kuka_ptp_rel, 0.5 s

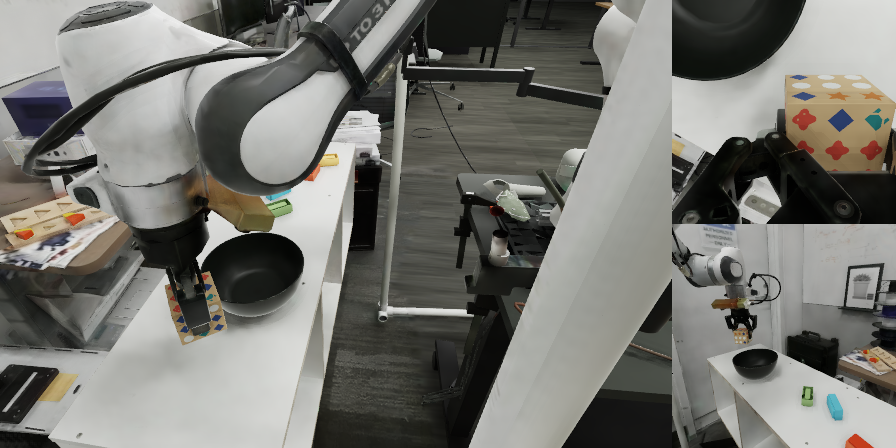R joints 23 47 9 -81 -10 128 -2, 644 358 111, 3 -1 -100, -59 81 -2, 59. Camera 417 652 497, 11 -79 -60, -99 -14 0

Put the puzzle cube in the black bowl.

PTP_REL {A1 -3.14, A2 -6.75, A3 -2.28, A4 -10.63, A5 2.26, A6 4.22, A7 5.21}
GRIP(18.6)
